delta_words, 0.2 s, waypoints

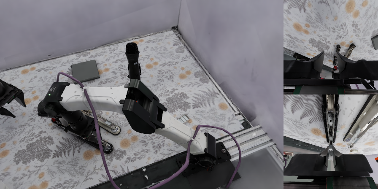R -175 670 272, 14 99 -7, 45 -1 89, 12. L -463 588 354, -14 99 7, 42 0 91, 46. Camera 729, -1 82 58, 100 1 0

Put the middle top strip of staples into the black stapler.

R left 1 down 1 away 1 tipleft 1 close 4 L right 0 tipaway 0 open 1
